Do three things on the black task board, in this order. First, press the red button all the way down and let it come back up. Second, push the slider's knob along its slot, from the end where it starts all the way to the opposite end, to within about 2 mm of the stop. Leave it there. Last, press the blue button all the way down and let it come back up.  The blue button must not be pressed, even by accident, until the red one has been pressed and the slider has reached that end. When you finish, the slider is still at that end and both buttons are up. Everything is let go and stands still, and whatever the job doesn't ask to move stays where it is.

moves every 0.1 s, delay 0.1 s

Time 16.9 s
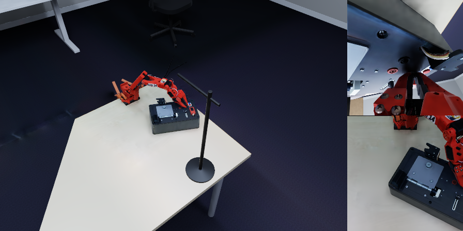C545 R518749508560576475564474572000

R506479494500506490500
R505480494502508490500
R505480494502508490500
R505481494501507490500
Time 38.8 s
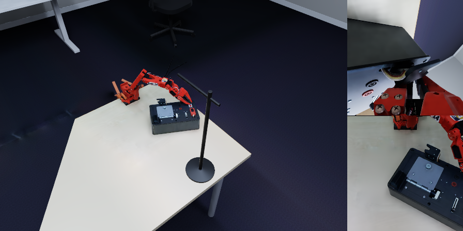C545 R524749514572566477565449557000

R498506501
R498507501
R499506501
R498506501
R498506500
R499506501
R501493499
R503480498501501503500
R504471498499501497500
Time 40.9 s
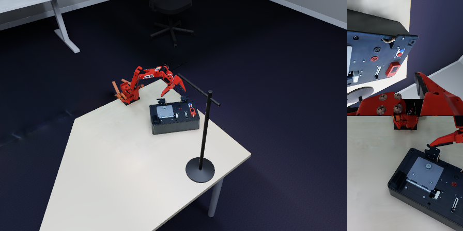C545 R515731517566572478569453555116

R502480501497499492500
R502480500497500492500
R502480500497500491500
R502488501498500495500
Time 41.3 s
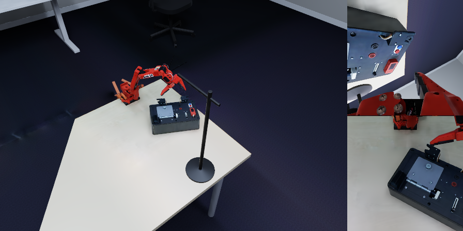C545 R515728517569569477567451556117

R501493500499500497500
R501495500
hold
hold
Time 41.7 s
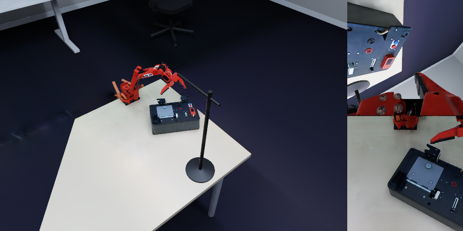C545 R515726517571566476566450556117

hold
hold
hold
hold
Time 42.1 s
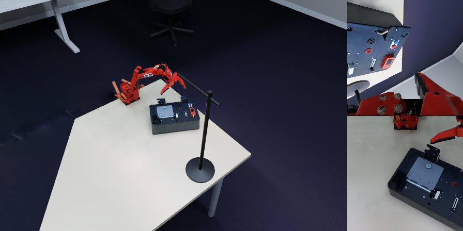C545 R515726517571566476566450556117

hold
hold
hold
hold
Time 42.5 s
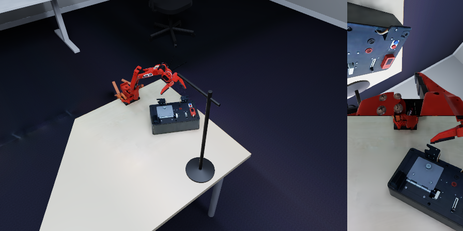C545 R515726517571566476566450556117

hold
hold
hold
hold
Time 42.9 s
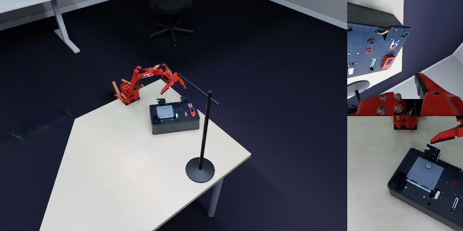C545 R515726517571566476566450556117

done
